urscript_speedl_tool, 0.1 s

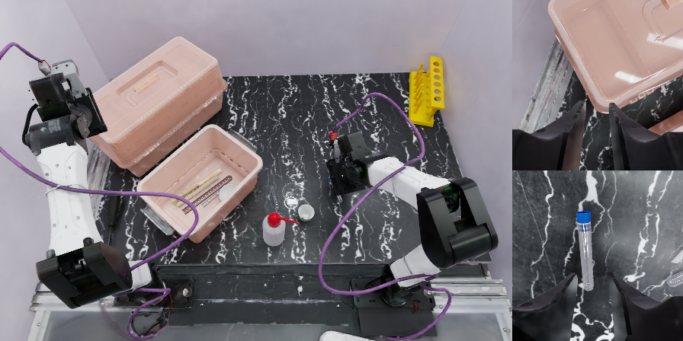R 222 908 464, -10 91 41, 97 0 23, 32. L -411 644 516, -26 59 76, 94 -1 34, 26. Camera 941, -3 86 50, 100 3 0

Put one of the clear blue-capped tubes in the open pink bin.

speedl(in_tool([-0.001, 0.001, 0.013, 0.04, -0.06, 0.00]), a=5) # right
rq_move(161) # right
speedl(in_tool([0.000, 0.000, 0.000, 0.00, 0.00, 0.00]), a=5) # left
rq_move(183) # left
